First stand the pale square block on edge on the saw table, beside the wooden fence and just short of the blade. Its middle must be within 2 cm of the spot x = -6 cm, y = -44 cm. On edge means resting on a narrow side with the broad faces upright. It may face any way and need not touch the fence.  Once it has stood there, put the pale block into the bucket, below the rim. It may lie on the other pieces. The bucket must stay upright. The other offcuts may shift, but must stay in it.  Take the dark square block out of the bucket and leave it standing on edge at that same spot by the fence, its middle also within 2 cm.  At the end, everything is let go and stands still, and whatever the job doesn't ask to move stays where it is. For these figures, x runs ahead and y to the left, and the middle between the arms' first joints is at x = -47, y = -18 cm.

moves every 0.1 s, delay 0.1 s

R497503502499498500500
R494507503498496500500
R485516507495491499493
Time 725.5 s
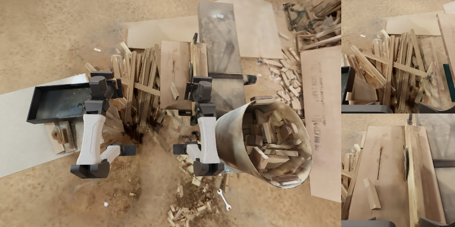C577 R554695327498571570600503500074 L437693329500570571600497502073

R477526512492486498493
R465539517487479498490
R458547520485475497495
R460544519486475497490
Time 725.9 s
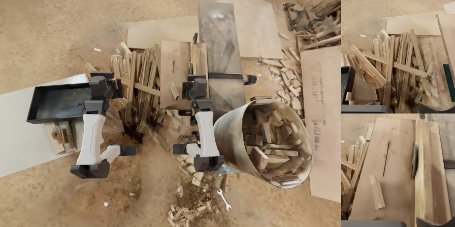C577 R546703331489578562599502515055 L437693329500570571600497502073

R463539517488476498500
R473527512492482499494
R481519509494486499500
R488512504496491500500
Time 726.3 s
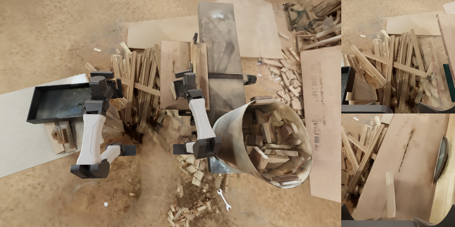C577 R537712336480584551595503533052 L437693329500570571600497502073

R492509502497493500500
R495509499497495500500
R495510499497496500500
R495510499497497500500
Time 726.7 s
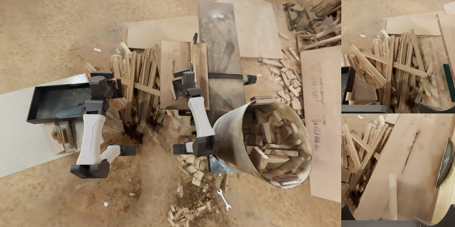C577 R536712337479584550593502535052 L437693329500570571600497502073

R496510499497497500500
R496509499497497500500
R497507499497498500500
R499504499
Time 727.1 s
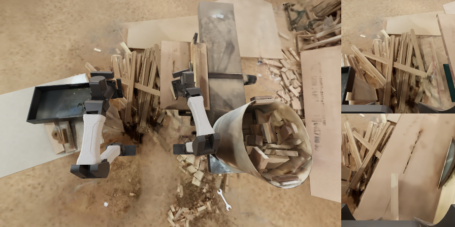C577 R535714337478585548593503538052 L437693329500570571600497502073

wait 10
R500504500
R498507503
R495516509
R492524515
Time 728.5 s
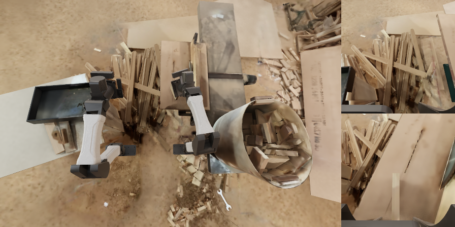C577 R535716337477586546592504538052 L437693329500570571600497502073

R490529521501501500491
R489531525503501500491
R490527524504502501491
R492524521504502501500
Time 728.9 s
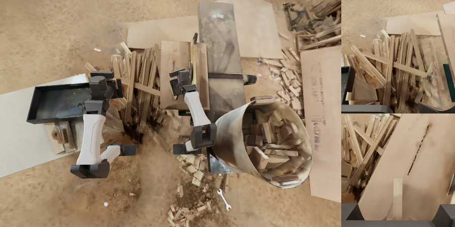C577 R531724343476587544592504540041 L437693329500570571600497502073

R495518516504503500493
R497514511503503500500
R498510506502503500500
R500509504501503500500
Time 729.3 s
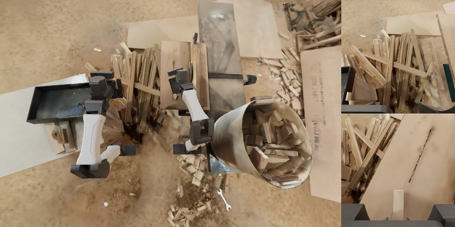C577 R530727346476585546591504540032 L437693329500570571600497502073

R501509502501503500500
R501509502501503499500
R501509502501503499500
R502509501501503499500
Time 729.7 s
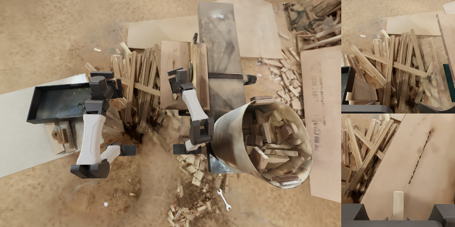C577 R529727347475585547592504540032 L437693329500570571600497502073

R501509500
R502507499
R501503500
hold
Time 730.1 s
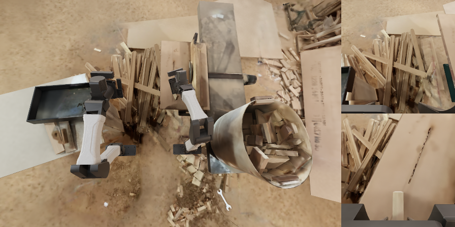C577 R530729347477585547592504538032 L437693329500570571600497502073

hold
hold
hold
hold
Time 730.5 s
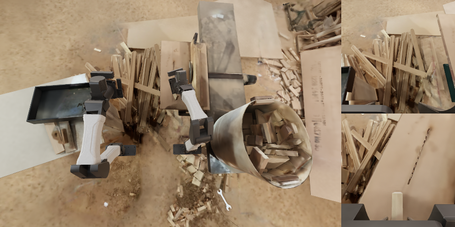C577 R530729347477585548592503538032 L437693329500570571600497502073

R500500499499500500468
R500500499499500500468
R500500499499500500481
R501500499499500500487
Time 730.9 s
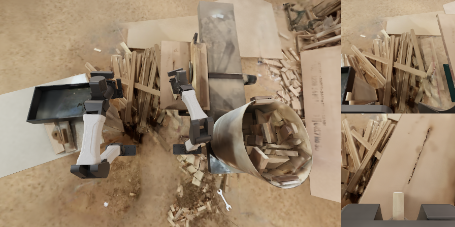C577 R530729347477585548592503538014 L437693329500570571600497502073

R501500499499500500487
R500500499499500500487
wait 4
R501497499
R501494499
R503487500
R506481500500502500490
R517477503501506500490
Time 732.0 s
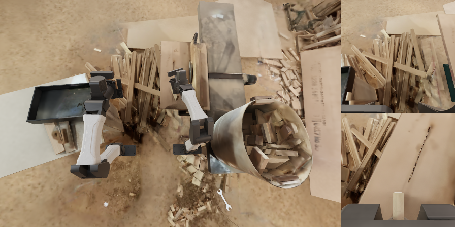C577 R530729346478586545592504538014 L437693329500570571600497502073

R527475505503510500490
R544477505503516501490
R556478506504521500490
R560477506506523500490
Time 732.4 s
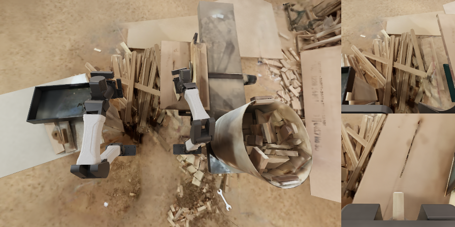C577 R540728345483588544596505526014 L437693329500570571600497502073

R559476505507522500490
R549477505508517500490
R541480503507514499490
R527483503507508499490
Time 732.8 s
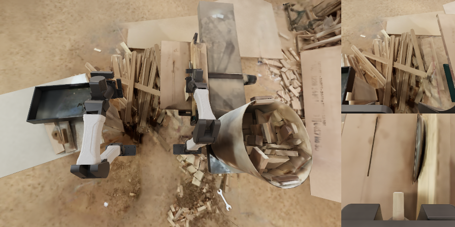C577 R557727345493588547600505506014 L437693329500570571600497502073

R517484503507505499490
R509484503507502500490
R507484503507502500490
R506484503507502500490
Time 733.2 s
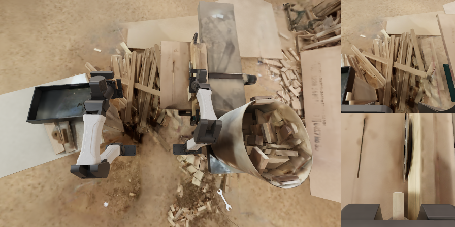C577 R559727345495588547600504503014 L437693329500570572600497502073

R506484503507501499490
R506484503507501499490
R505484503507501499490
R505485504507501500490
R503489505506501500490
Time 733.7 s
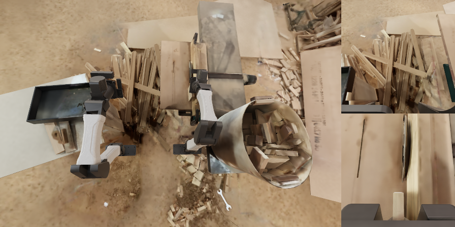C577 R560725344495587550600504502014 L437693329500570572600497502073

R502494505504500500490
R500500503
R499502501
R500503500
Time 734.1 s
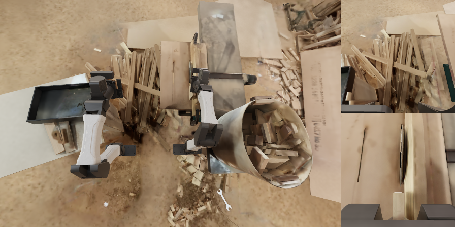C577 R561723346496585553600504502014 L437693329500570572600497502073

R500502500
R500502499
R500502500
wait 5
R500504500
R500506500
R500511500
R500516500
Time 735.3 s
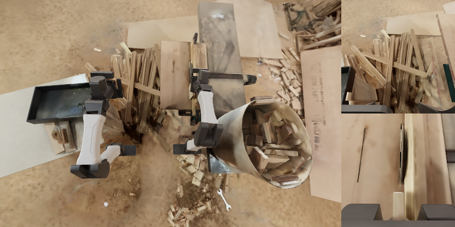C577 R561724345496585553600504502014 L437693329500570572600497502073

R500518500
R500517501
R500513502
R500511503
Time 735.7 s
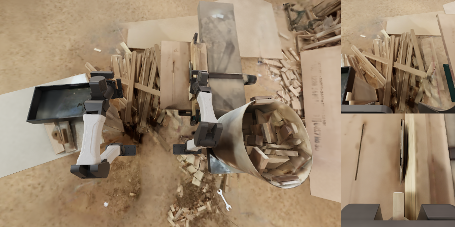C577 R561727345496585553600504502014 L437693329500570572600497502073

R500509503
R500508502
R500508501
R500509500
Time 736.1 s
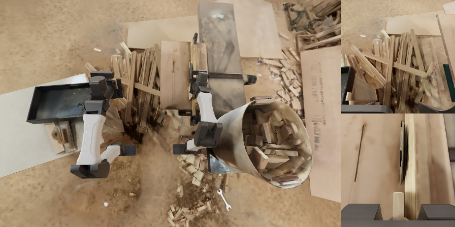C577 R561727346496584554600503502014 L437693329500570572600497502073

R500508500
R500506499
R500502500
hold
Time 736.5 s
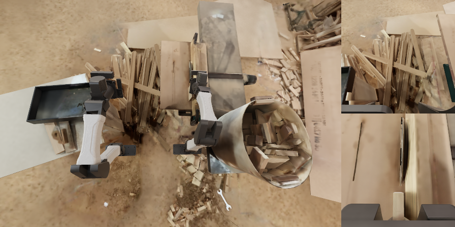C577 R561729345496585553600504502014 L437693329500570572600497502073

hold
R500500500500500500530
R500500500500500500530
R500500500500500500527
R500500500499500500505
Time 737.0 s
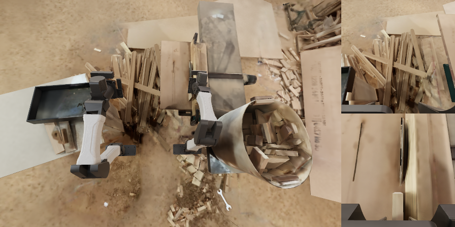C577 R561729346496585553600504502045 L437693329500570572600497502073

hold
hold
hold
hold
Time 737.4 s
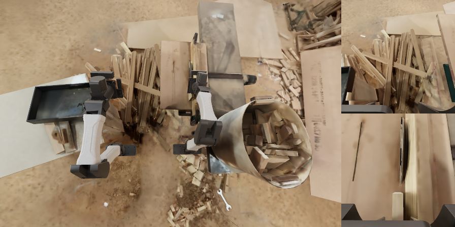C577 R561730346496585553600504502043 L437693329500570572600497502073

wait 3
R500498500
R500498500
hold
hold
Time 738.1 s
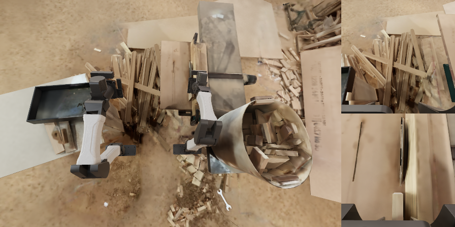C577 R561729346496585553600504502043 L437693329500570572600497502073

hold
hold
hold
hold
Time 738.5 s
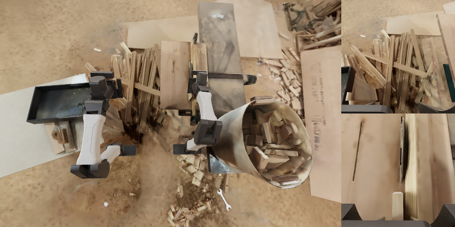C577 R561729345496585552600504502043 L437693329500570572600497502073

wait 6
R500500500500500500460
R500500500500500500460
R500500500500500500472
R500500500500500500487
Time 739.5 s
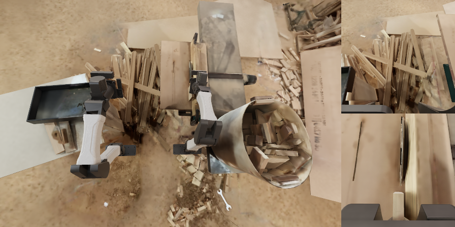C577 R561729345496585552600504502014 L437693329500570572600497502073

R500500500500500500487
R500500500500500500487
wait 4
R500496500
R500491500
R500480500
R500470500
R501453497503502499490
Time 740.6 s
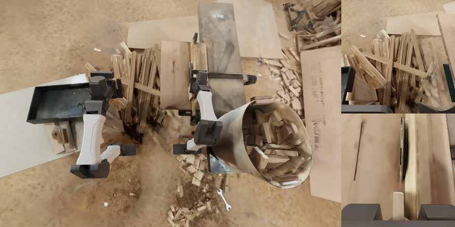C577 R561726346496586551600504502014 L437693329500570572600497502073

R501441493504503499490
R502427484506506499490
R503414478509509499490
R505404471512513498490
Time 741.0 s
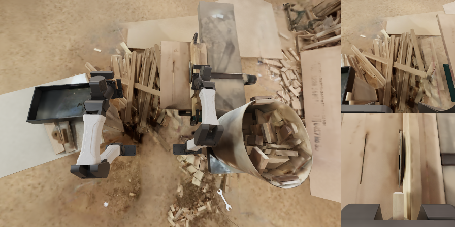C577 R562709345498584554600503499014 L437693329500570572600497502073

R507402466514516498490
R507405463514517498490
R508409460513518498490
R510414458512519498490
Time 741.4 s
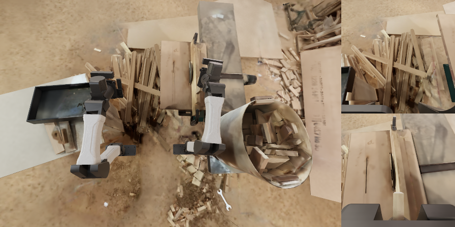C577 R565678339510574567599501485014 L437693329500570572600497502073

R510418456512520498490
R516426448512523497490
R523433442511526496490
R534446433511530494490
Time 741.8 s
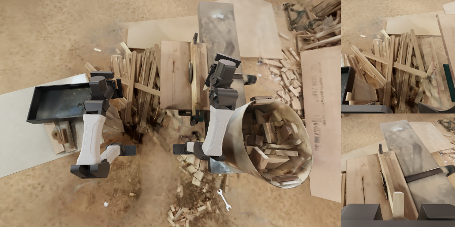C577 R569652328526562574594501466014 L437693329500570572600497502073

R542453427511533493490
R548461423511536492490
R552460421512538491490
R548463428512535491490
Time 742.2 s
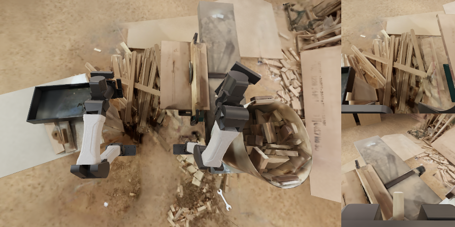C577 R581638308554551567579498438014 L437693329500570572600497502073

R541466436512530491490
R529476452509522494490
R520483465507516495490
R510488479506510497490
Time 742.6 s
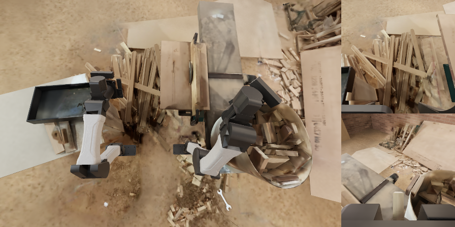C577 R592630292573541555561498420014 L437693329500570572600497502073

R504492487505506498490
R502493490505504499490
R501494491505503500490
R500494491505502500490
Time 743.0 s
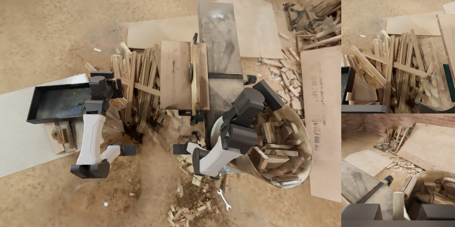C577 R593630291575540553558498419014 L437693329500570572600497502073

R500494491504502500490
R500494492504501499490
R500495494503501499490
R500497497
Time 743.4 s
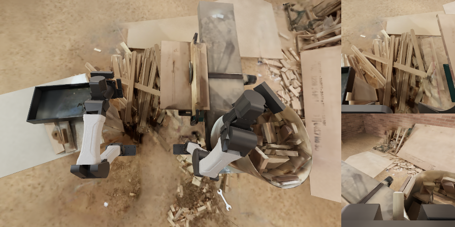C577 R592628288576538553557500418014 L437693329500570572600497502073

R501500502
R501502506
R501502507
R501500506
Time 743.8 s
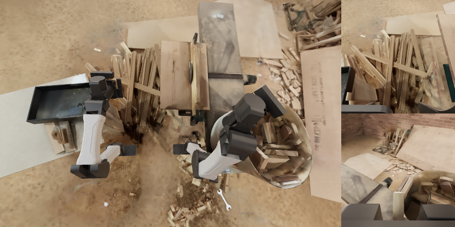C577 R592628287577537552556500417014 L437693329500570572600497502073

R501500506
R501501505
R500501504
R500501503
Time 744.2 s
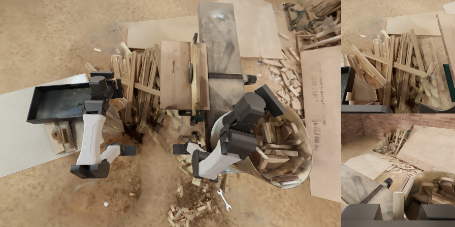C577 R593628288577537553556501417014 L437693329500570572600497502073

hold
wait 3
R503499499
R508499498500500501490
R519500497
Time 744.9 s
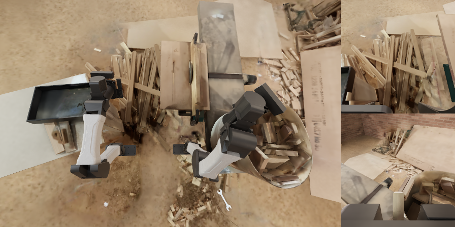C577 R594628288577537551555501416014 L437693329500570572600497502073

R527500497498498502490
R538501496498496503490
R544501496497493503490
R544504496497490504490
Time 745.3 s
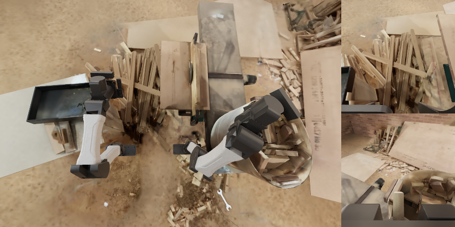C577 R608630282581542542545501411014 L437693329500570572600497502073

R540505497498487505490
R531516501497486508490
R524526502495486510490
R514543507492487515490
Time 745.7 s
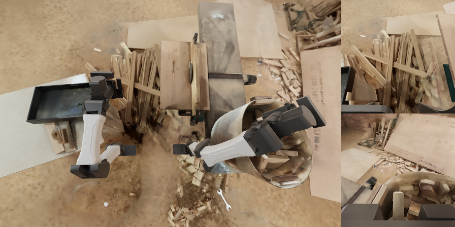C577 R624634278577549542547502412014 L437693329500570572600497502073

R510555509489489519490
R509566512487492522490
R509571511487494524490
R505571508487496523490
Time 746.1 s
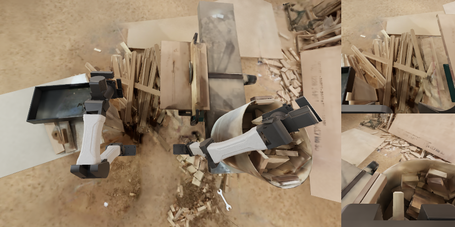C577 R629652280563567539551502414014 L437693329500570572600497502073

R503566507488496521490
R500556505491496516490
R501547504493497512490
R500535504496497507490
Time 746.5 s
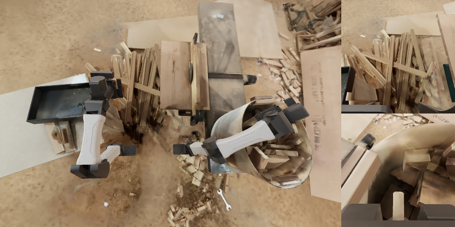C577 R630672280546583530551503414014 L437693329500570572600497502073

R501525505498497503490
R501515504
R499508504501497498490
R498501503501497497490
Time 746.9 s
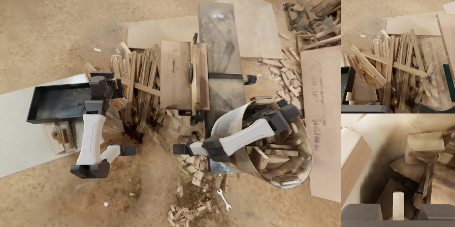C577 R631680281542586529551504414014 L437693329500570572600497502073

R496501502501497498490
R495500501
R495500502
R495501502
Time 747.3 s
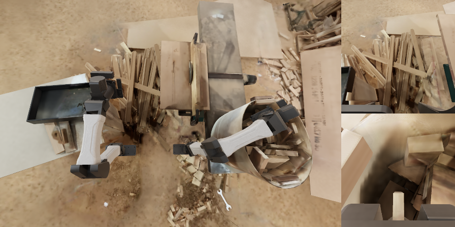C577 R631680281544585529551503414014 L437693329500570572600497502073

R495501502
R495501502
R496501502
R496501501
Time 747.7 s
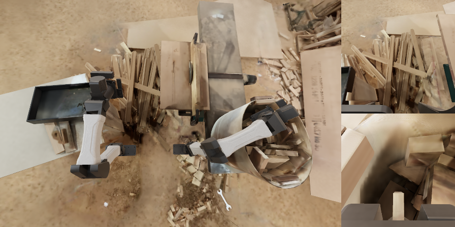C577 R631680281544585530552503415014 L437693329500570572600497502073

R497501501
R497501500
R497501500
R497501500
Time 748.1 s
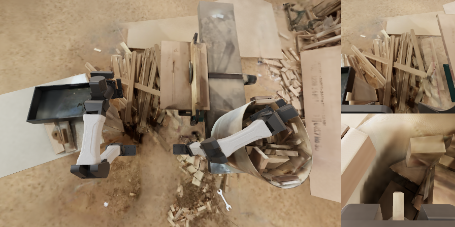C577 R631680282544584530553502415014 L437693329500570572600497502073

R497501500
R497501500
R497501500
R497501500
R498501500
R498501500
R498501500500500502518
R498501500500500502518
R498501500500500501517
R500501498
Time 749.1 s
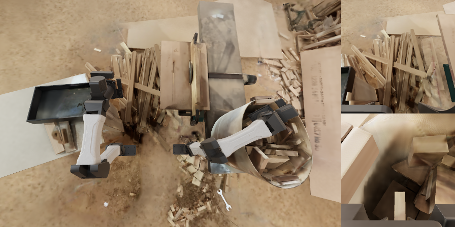C577 R630680282543585532554504416032 L437693329500570572600497502073

R501500498
R501499498
R501499498
R501499498
R502499498
R501499498
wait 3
R501495499
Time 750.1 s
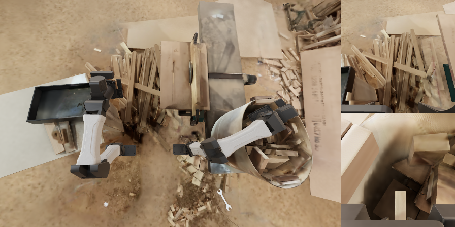C577 R630681282543585531554504416031 L437693329500570572600497502073

R501492500501500499500
R501482500502501497500
R502472500504502494500
R504467499507507493500
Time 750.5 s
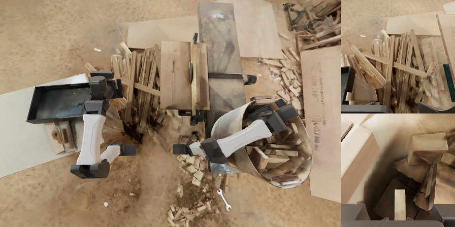C577 R630677282544584532553504415031 L437693329500570572600497502073

R505468497509512493500
R505474492513521495500
R505477489516529495500
R507478486520536494500
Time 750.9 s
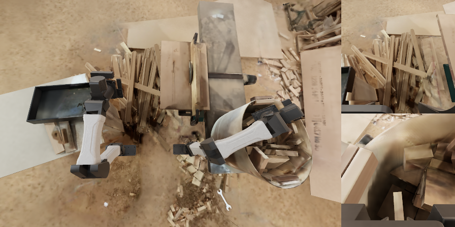C577 R629672281552579532540510409031 L437693329500570572600497502073

R512480484522541493500
R517483484523544494505
R520484485523546493505
R521485485524546493505
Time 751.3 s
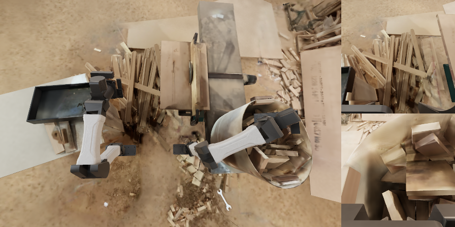C577 R628669277565573522503526403036 L437693329500570572600497502073

R520485483524547493500
R518483483524546493500
R517483483524546492500
R515485483524546492500
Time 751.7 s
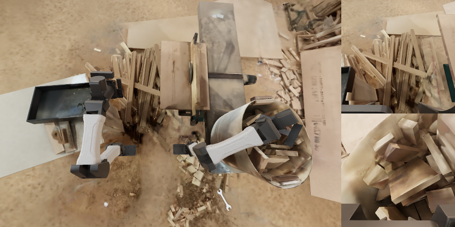C577 R631667273573568504464544418036 L437693329500570572600497502073

R512487482524546493500
R510493483523546494505
R510498484523545495505
R512503487521542496500
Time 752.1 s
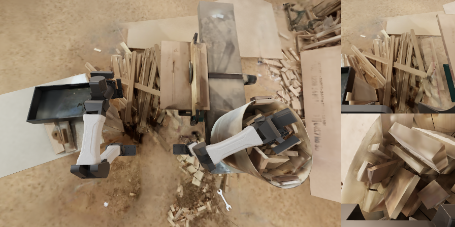C577 R632666270575565485437562452041 L437693329500570572600497502073

R513510489519538497500
R510510492514529498500
R508507494510522498500
R505503496506514499500
